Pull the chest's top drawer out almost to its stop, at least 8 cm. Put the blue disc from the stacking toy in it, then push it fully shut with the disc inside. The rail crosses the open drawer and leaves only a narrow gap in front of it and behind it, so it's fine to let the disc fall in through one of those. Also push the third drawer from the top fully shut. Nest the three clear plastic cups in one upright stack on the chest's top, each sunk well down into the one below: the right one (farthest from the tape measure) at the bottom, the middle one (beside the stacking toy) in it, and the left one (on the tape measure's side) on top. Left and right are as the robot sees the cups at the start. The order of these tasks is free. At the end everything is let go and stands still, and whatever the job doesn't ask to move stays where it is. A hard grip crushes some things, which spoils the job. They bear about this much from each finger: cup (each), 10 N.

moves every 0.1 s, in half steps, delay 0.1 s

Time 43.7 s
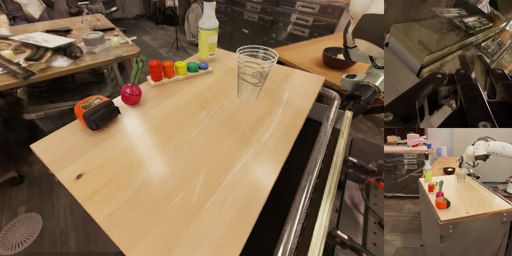C544 R626622366431550447501428431012e601519342

R468612469484510492490e514542504
R455588456499514504500
R450558460508516510500
R450538464509516511500
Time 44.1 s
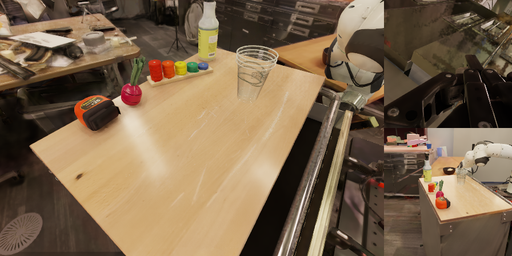C544 R617639363430547446498424436000e601526342

R453520488508512506500
R456508509504508501500e492474497
R456500526e496472499
R450494539
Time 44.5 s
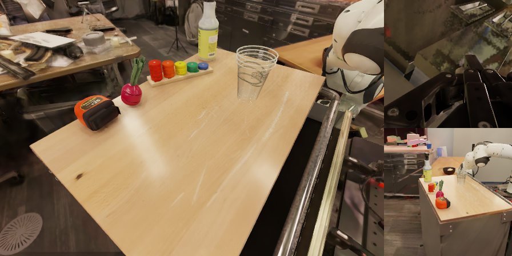C544 R609643362426546451498426433000e599527341

R461492534
R474494524
R489496512
R488496514
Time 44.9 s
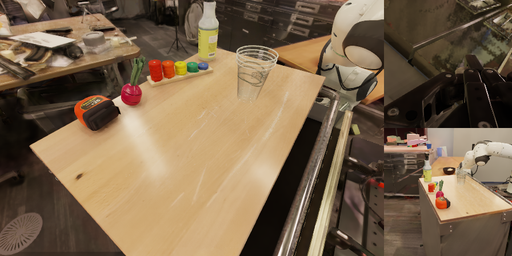C544 R605643365426547451498426432000e599524341

R488496514
R488496514
R488496514
R488496514
R488496514
R488496514
R488496514
R488496514
R488496514
R527474532496504492500
R562452551496504485500
R597430567494502479500
R622414569491500477500
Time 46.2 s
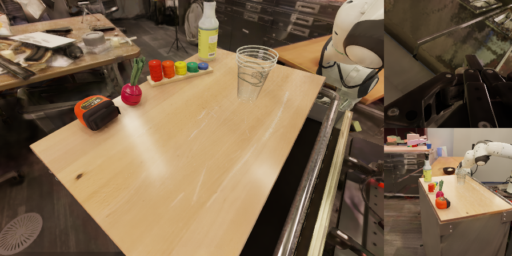C544 R608640368428550452495427432000e600523341

R619404563488502478500
R606402554485504476500
R560390550483512467500
R519376551481520461500
